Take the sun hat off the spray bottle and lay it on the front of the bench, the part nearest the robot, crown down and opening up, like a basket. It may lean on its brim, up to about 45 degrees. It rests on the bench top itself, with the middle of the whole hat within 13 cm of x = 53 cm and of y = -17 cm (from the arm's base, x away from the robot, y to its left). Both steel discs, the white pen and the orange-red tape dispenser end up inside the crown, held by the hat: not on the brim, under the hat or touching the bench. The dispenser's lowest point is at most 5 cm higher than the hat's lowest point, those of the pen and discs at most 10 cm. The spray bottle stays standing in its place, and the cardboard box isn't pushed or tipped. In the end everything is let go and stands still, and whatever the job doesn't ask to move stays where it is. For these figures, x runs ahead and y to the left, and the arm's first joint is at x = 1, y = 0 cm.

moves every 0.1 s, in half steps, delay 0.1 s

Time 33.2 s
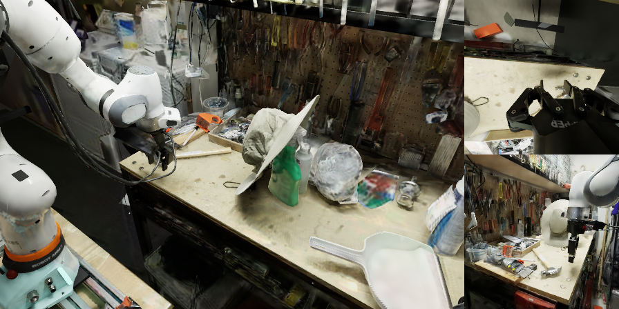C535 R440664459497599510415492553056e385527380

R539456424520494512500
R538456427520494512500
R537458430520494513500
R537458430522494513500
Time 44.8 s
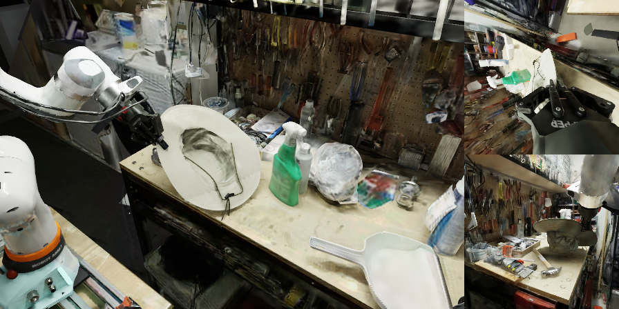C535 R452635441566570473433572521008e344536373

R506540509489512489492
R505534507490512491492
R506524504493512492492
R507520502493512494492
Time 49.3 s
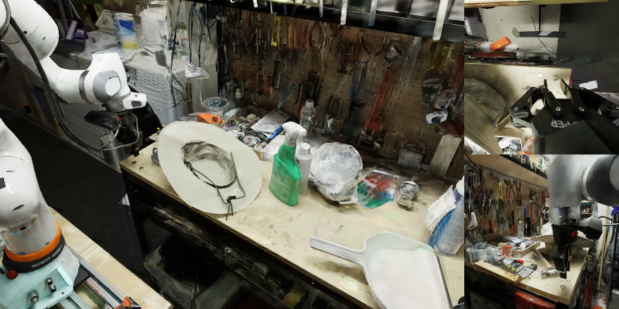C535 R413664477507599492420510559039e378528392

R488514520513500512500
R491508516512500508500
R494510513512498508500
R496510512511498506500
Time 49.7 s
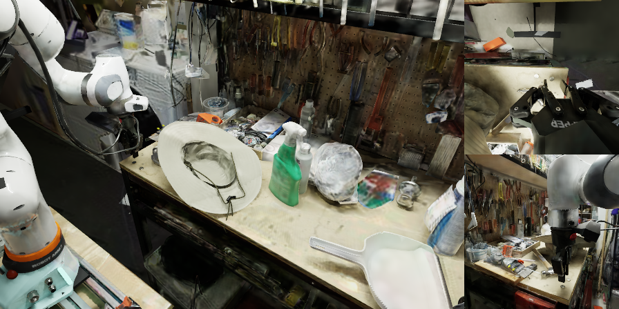C535 R412667479503600495420505560039e381529393

R497506510511498506500
R498504507509500505500
R498500505508498503500
R498498505507498502500
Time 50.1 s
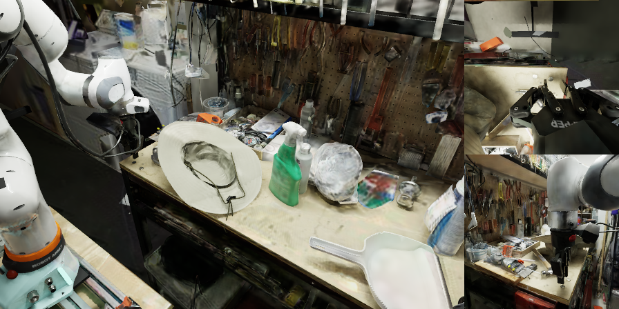C535 R412668480501600496420503560039e382529394

R498498507509498501500
R498498507509498501500
R499498503507498502500
hold
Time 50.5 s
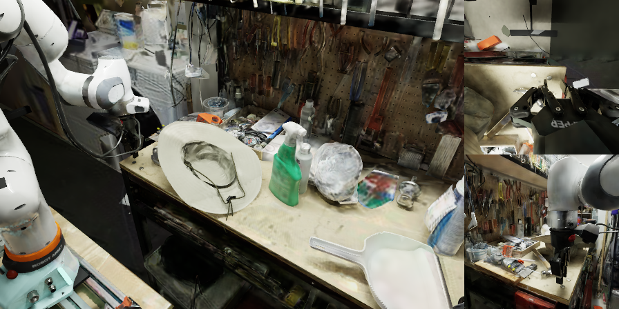C535 R411668481500600498420501560039e382529394

R502498495
R502498495
R502496495
R501496497
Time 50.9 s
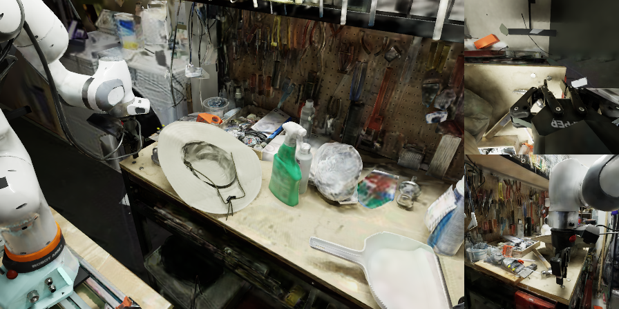C535 R411668481499600500420499560039e382529394

R501496497
hold
hold
hold
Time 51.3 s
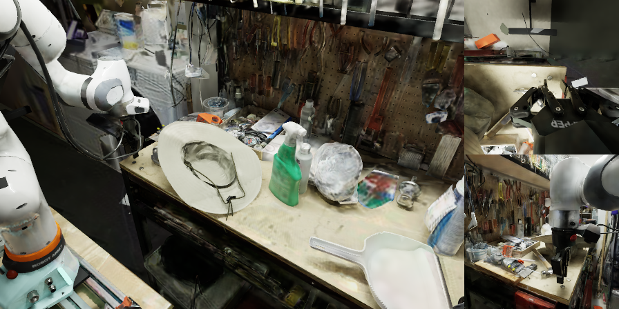C535 R411667480500600500420500560039e381529393

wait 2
R500506500
R501512497
R503514497
R506518498
R507522497
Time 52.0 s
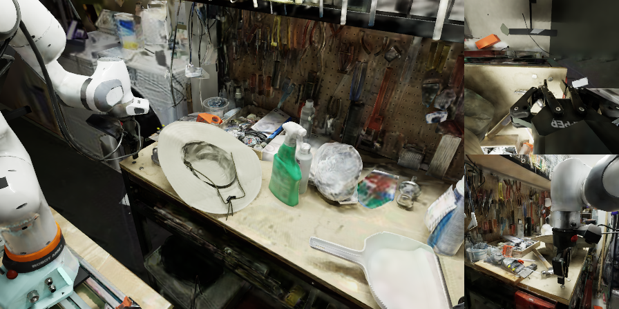C535 R411668480500600499420500560039e381529393

R508522499
R509524501
R510524503
R510524505
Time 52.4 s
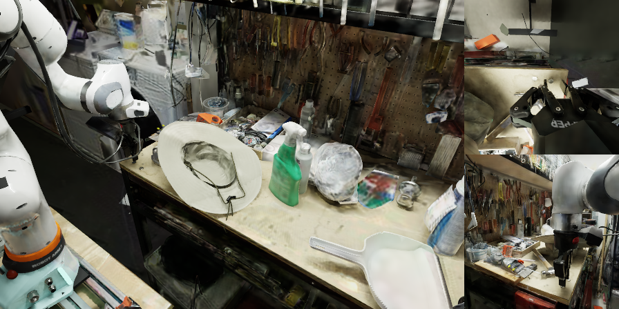C535 R411670479500600500420500560039e382529393

R510524505
R510522505
R510522505
R510520505
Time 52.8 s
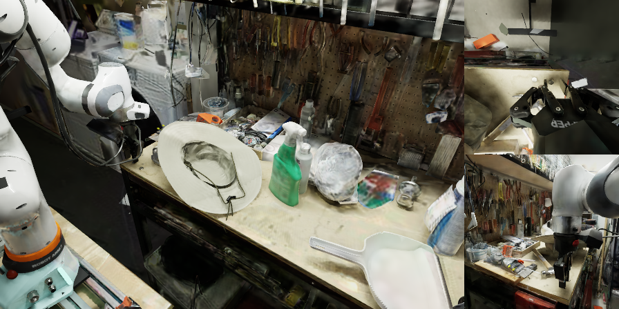C535 R411672479499600500419499559039e383529395

R510520505
R510520505
R510520505
R510520505
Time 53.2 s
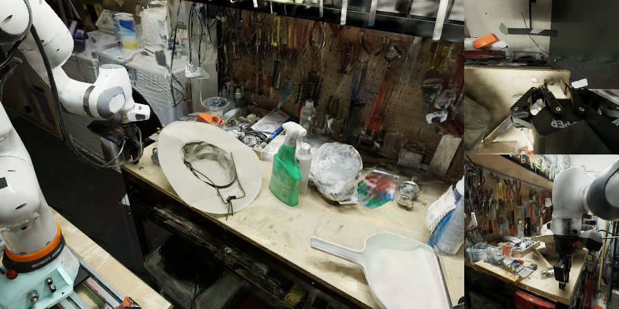C535 R411673479499600500419499559039e385529395

R509520505
R509520505
R509520505
R509520505
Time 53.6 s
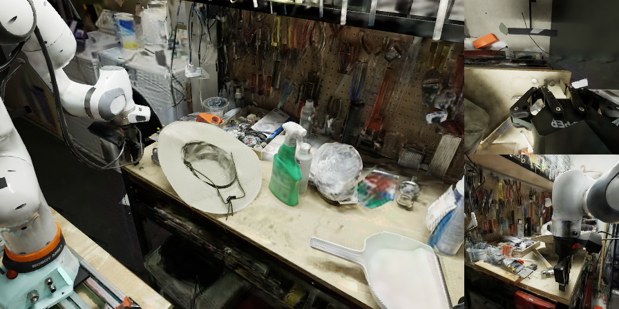C535 R411674479499600500419499559039e386530396

R510520505
R510520505
R509522505
R500500500500500500500
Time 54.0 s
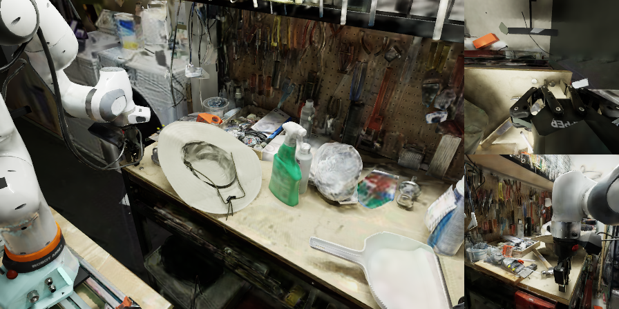C535 R411675479500600500419500559039e387530397

hold
hold
hold
R500500500500500500461
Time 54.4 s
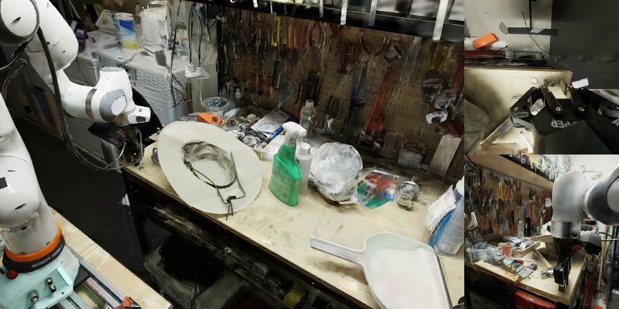C535 R411675479500600500419500559039e387530397

R502502499500500500461
R500502500500500500465
R499504498500500500475
R499504498500500500485
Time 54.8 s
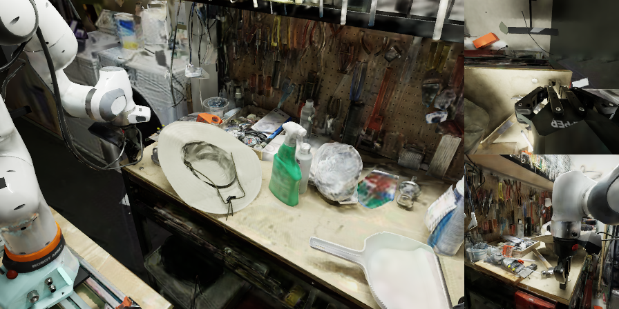C535 R412675479500600500419500559015e387530397

R499506498500500500487
R499488498500500500487
R500472500500500500487
R500442500
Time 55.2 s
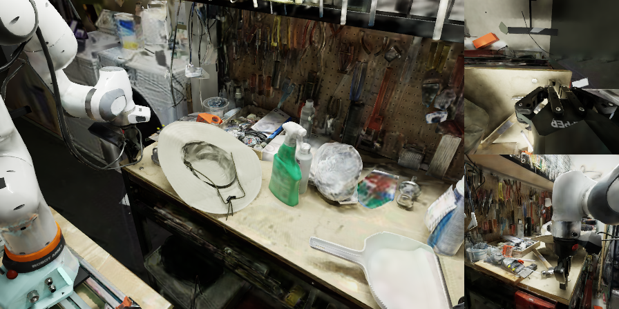C535 R411675479500600500419499559014e386530396

R501416497
R501426497
R497442499
R496466500
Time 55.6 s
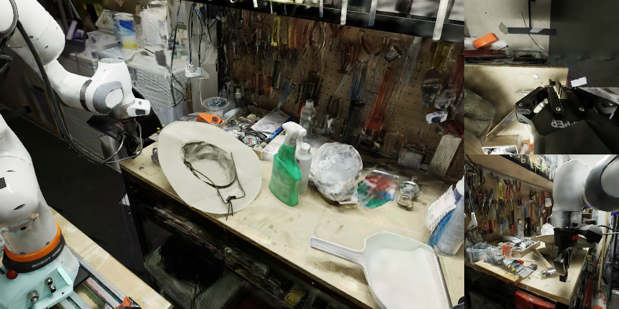C535 R412667479500600501419499559014e380529392

R493482498
R495490498
R493494498
R496492501
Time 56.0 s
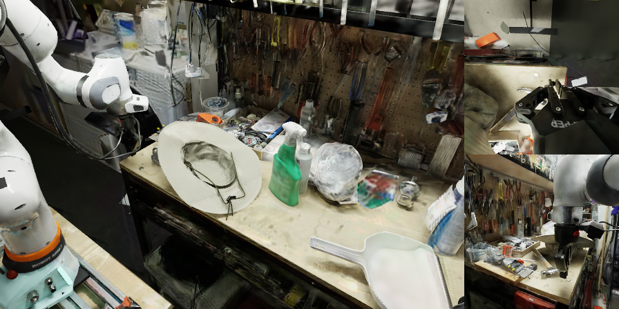C535 R412665479501600501419500559014e377528390

R499492503
R501492504
R501494504
hold
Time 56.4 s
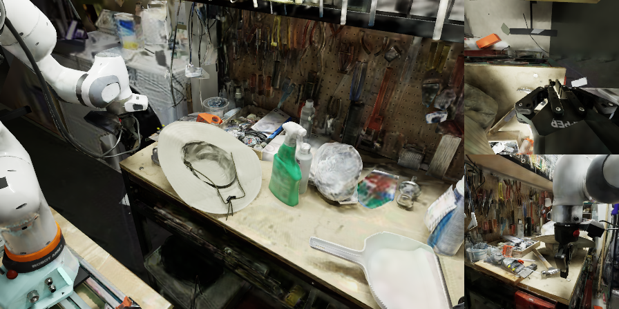C535 R411664479500600500419500559014e376528390

hold
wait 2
R510476494
R521450487500504500490
R535426484500506500490
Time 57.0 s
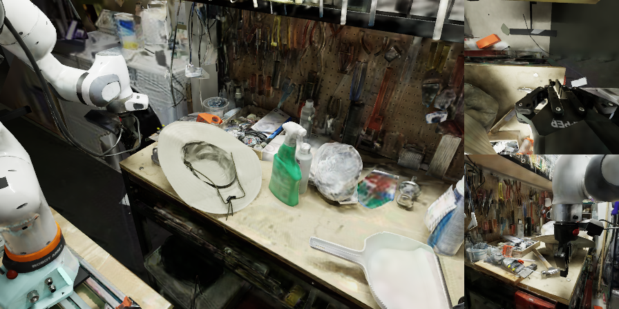C535 R412663479499600500419500559014e376528389

R544414481499508498490
R547412477501510497490
R548416475501510497490
R550420474499512498490
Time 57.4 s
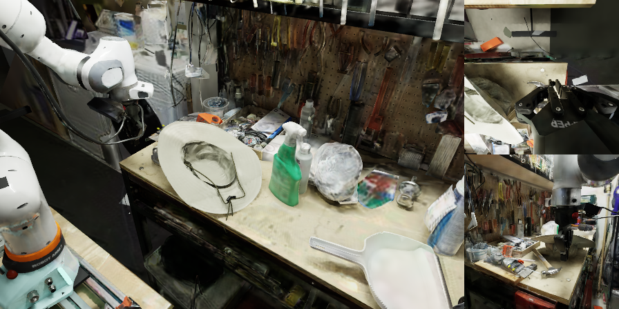C535 R418651476499600500422499563014e370528383

R554424474499512498490
R560428476499514498490
R568432475499514498490
R574438475499514496490
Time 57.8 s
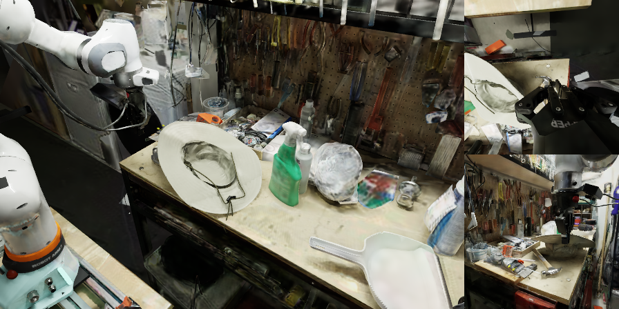C535 R425638473499600500426499567014e365529379

R580442475497516497490
R589454476497516497490
R597462474495516498490
R607486473494516496490
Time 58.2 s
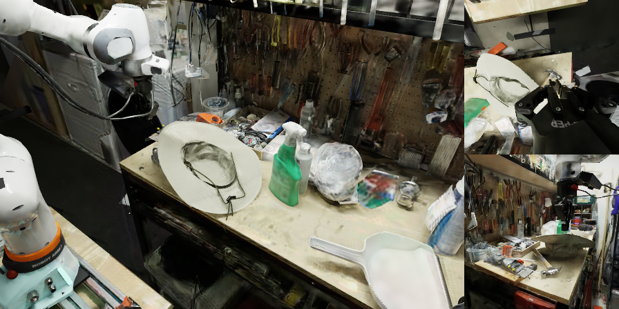C535 R434629471498600502432497573014e364529378

R612506473492514497490
R608532474492514497490
R605552478493514498490
R601566479495514498490
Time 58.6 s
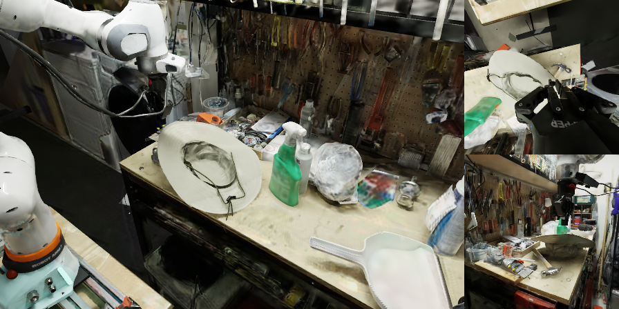C535 R447627466499600501438498578014e368528380

R601576484496514495490
R597582483496514495490
R592584483496516495490
R586588483498516494490
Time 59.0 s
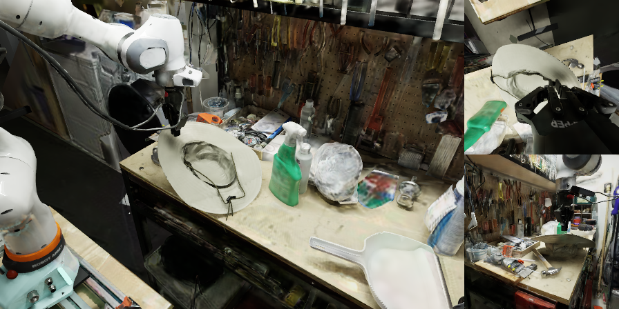C535 R457636462497600500443498582014e377528385

R583590482498516494490
R578592480498514494490
R574596480498512494490
R565598481498512494490
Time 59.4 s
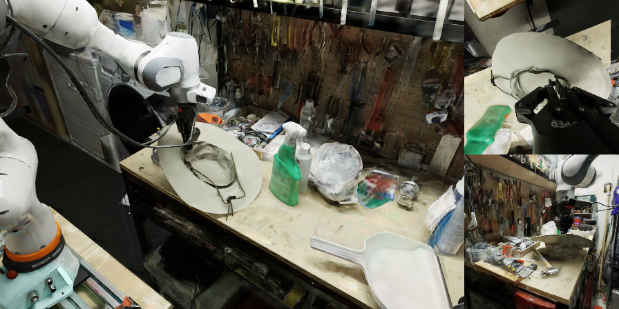C535 R466647459497600500448498585014e387528388

R557594482498510494490
R546580486498508494490
R538570492497506493490
R530562495499504492490
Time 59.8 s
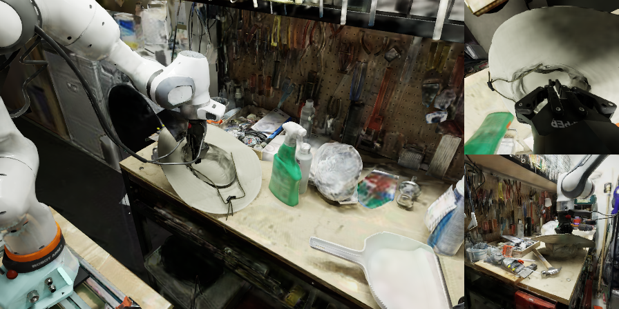C535 R472658456496600500451498587014e396530391

R527554498499504492490
R525550497500504494490
R522546496500504494490
R521542494500504494490
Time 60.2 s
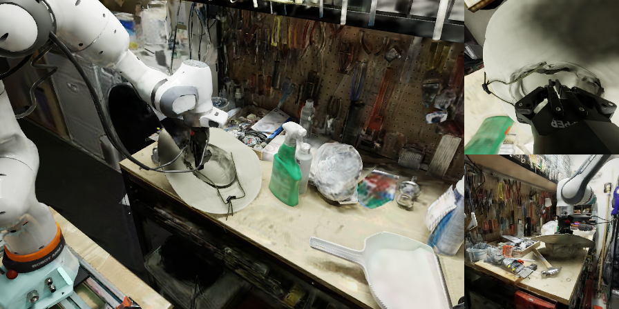C535 R474663456496600500452499587014e401531392

R519540495499504492490
R518538497499502492490
R514538499500502494490
R512534497500502494490
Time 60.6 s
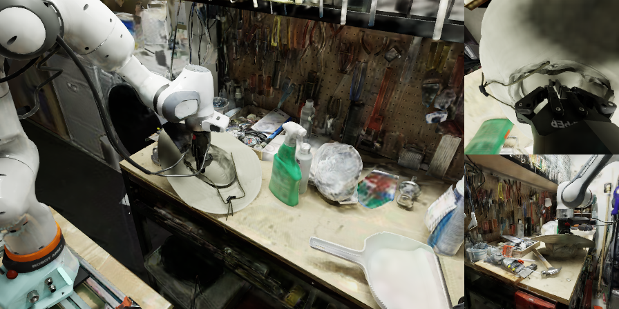C535 R475667455496600499452499588014e403532393

R514528497500502494522
R514524497500502494522
R514520497500502494521
R514520499499502492512
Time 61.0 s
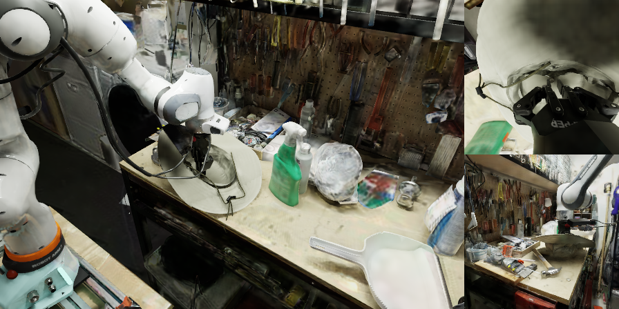C535 R475668455496600499452499588028e405533393

R514520499499502492500
R508518499500502494500
R504514499
R500506500
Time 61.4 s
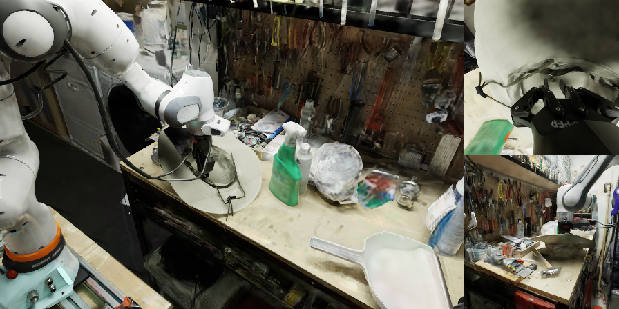C535 R477670455499600499453501588035e406533393

hold
R497496503
R498496501
R497496499
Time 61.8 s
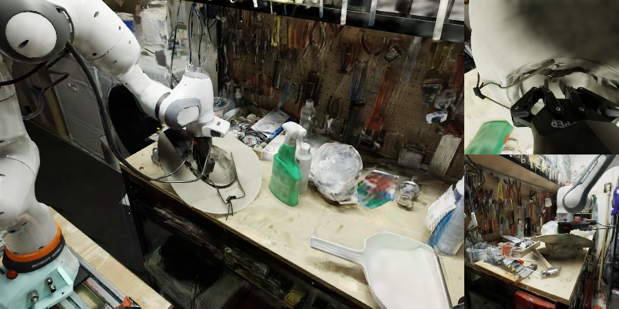C535 R477671455499600499453501588035e407533393

R499496498
R499496498
R499496498
R499496498
R499496498
R499496498
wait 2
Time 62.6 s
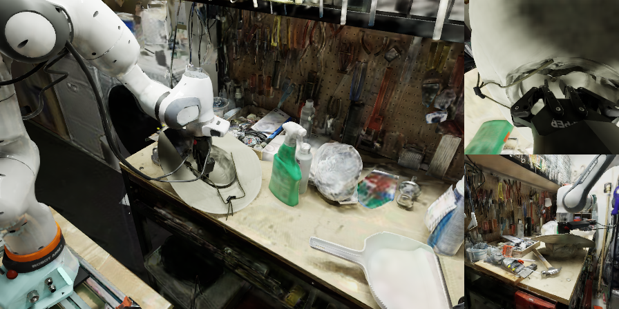C535 R477671455500600499453501588035e407533393

hold
R497472499
R496444500
R487418501
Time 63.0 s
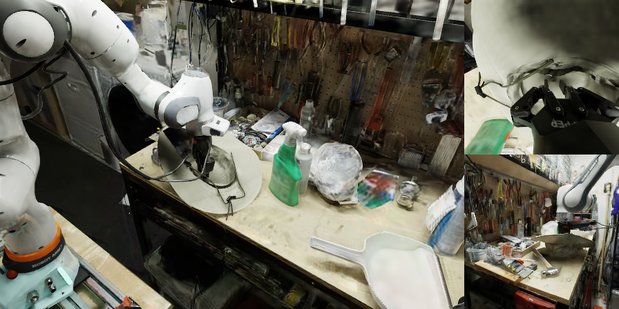C535 R477669455501600499453501588035e405533393

R477402502
R467396504502498506500
R460396507503496507500
R451402506506496509500
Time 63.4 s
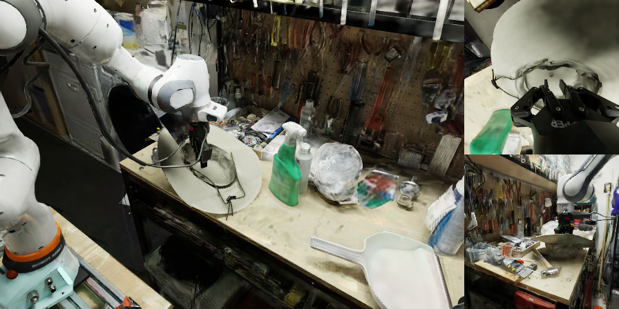C535 R475657455502600498454503589035e396530390

R443408508506494509500
R433414509506494509500
R425420510505492507500
R416426510505492507500
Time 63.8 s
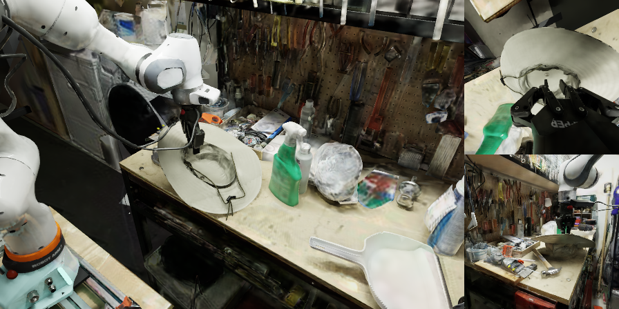C535 R470644455501600499453502588035e384528387

R409430510505490507500
R405438510505490507500
R400444509505488507500
R395456511507488506500
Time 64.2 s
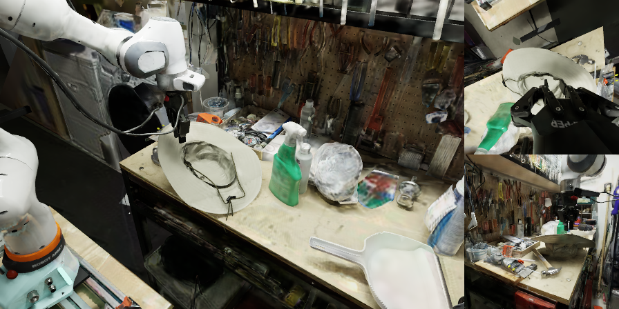C535 R459634456501600498451502587035e371528383

R392464515507486508500
R389480518507486506500
R388494521505486507500
R394514525505484507500e461510462
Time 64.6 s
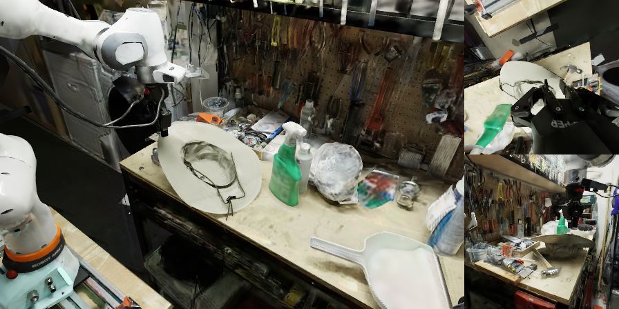C535 R446630457502600499447502585035e361529378

R398528530505486507500e477508468
R408542534505486507500
R420554542507488506500
R435566547506488504500
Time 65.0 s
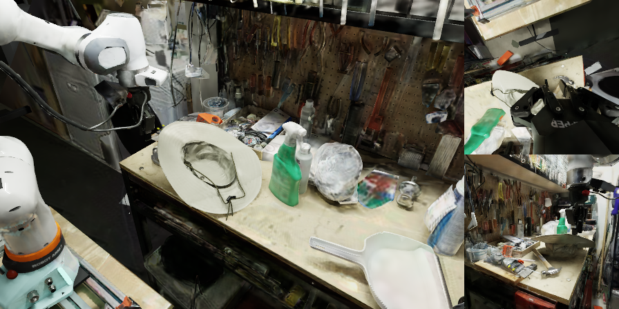C535 R432635458501600497441503581035e356531374

R443574551507488506500
R450580554507490506500
R456584558506490509500
R461586560506492509500
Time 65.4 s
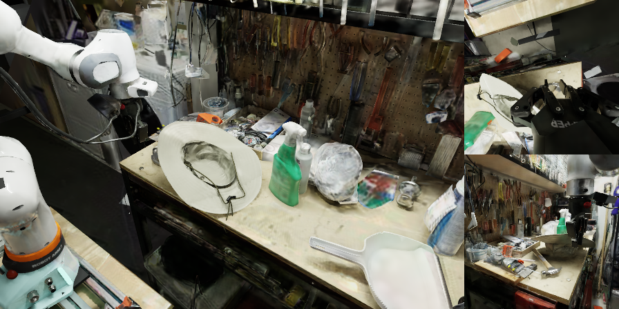C535 R425645462503600497436504577035e358530376

R467582558506492509500
R475566551506494509500
R483558543505496507500
R489548539502496506500
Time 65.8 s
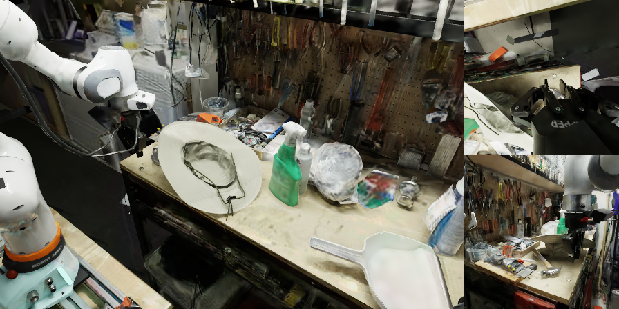C535 R421657466502600498433503575035e365529382

R494542535
R495536532
R495530532
R497524531
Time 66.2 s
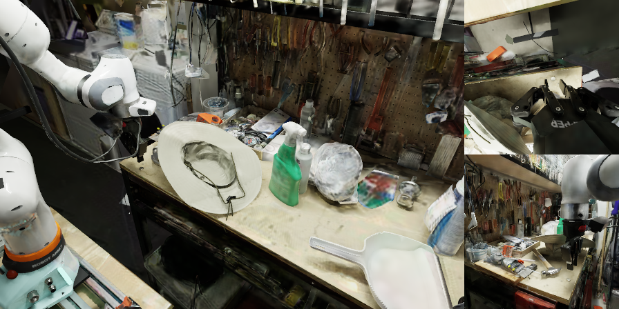C535 R420663468501600497432503574035e371528386

R497522531
R497520529
R498520529
R498518529
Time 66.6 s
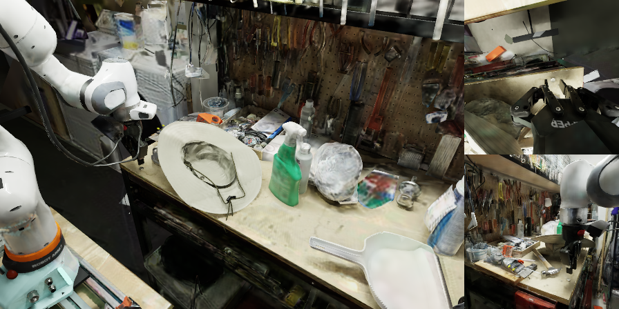C535 R420666469501600497432503574035e374528388

R498512527
R498508527
R500504526
R500500526
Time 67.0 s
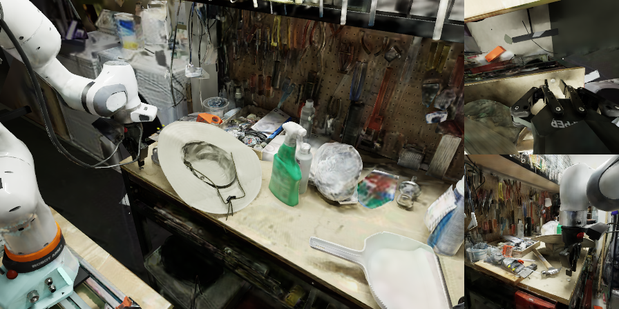C535 R420668469501600497432503574035e376528389

R499500524
R499500524
R498500522
R498502518
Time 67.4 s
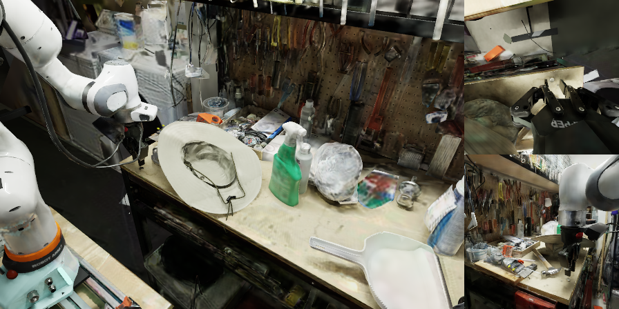C535 R420668470501600498432502574035e377528390

R500502511
hold
hold
hold
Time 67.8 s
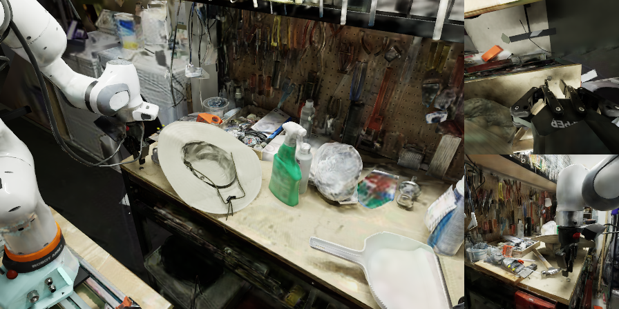C535 R420668472499600499432500574035e379528391

R500498496
R500498496
R500498496
R500498496
R500498496
R500498496
R500498496
R500498496
R500498496
R500498496
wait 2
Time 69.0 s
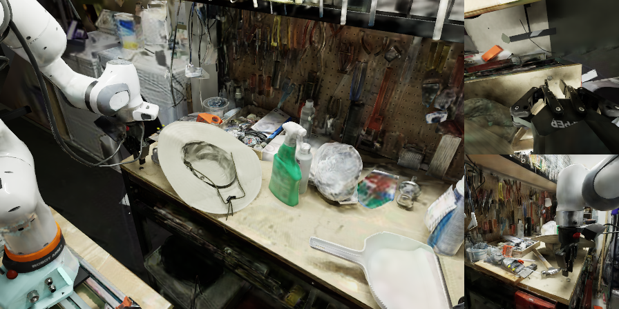C535 R420668472499600499432501574035e379528391

hold
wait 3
R500506500
R501512497
R503514497
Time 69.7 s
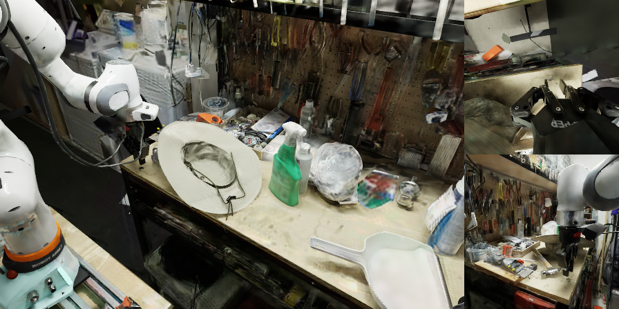C535 R420668472500600499432501574035e378528391

R505518496
R507522497
R507524497
R506524500
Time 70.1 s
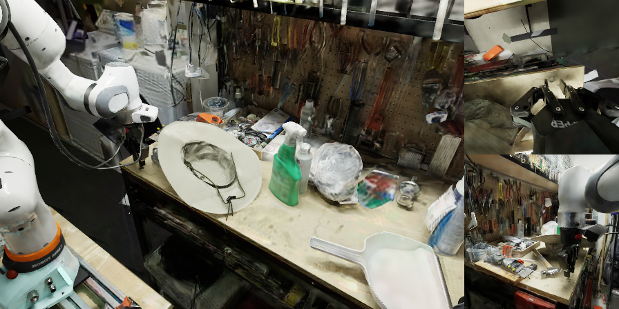C535 R420669470500600499432501573035e378528391

R505524502
R504524505
R503524507
R503522507
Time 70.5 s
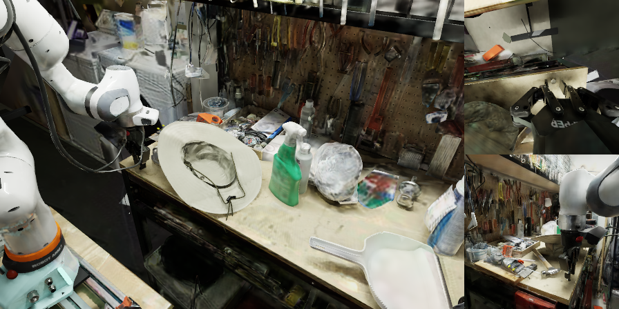C535 R421671470501600498432502573035e380528392

R503520507
R502520506
R500518506
R500518506
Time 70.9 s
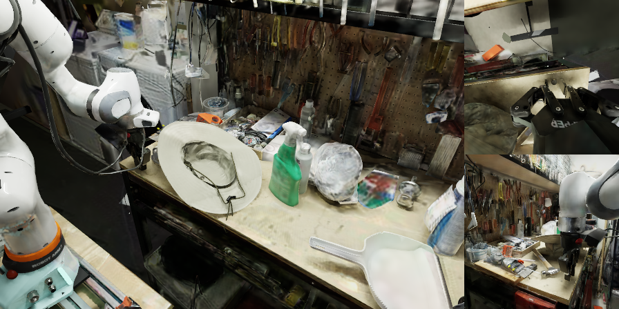C535 R421673470500600498432501573035e382529393

R500518506
R501520508
R500520506
R500520506
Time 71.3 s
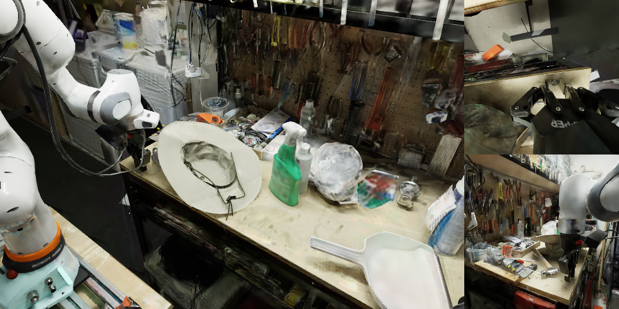C535 R421674470501600498432502573035e383529393

R500520506
R500520506
R500520506
R500524504
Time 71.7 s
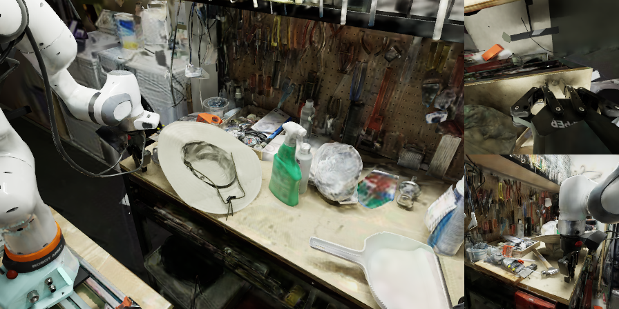C535 R421675470501600499431502573035e384529394

R500526504
R500500500500500500500
R500500500
hold
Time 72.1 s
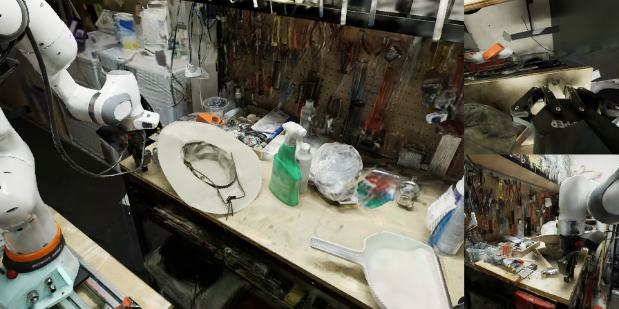C535 R421675470502600499431502573035e384529394

hold
R502500499500500500465
R502500499500500500465
R501502497500500500469
R501504497500500500479
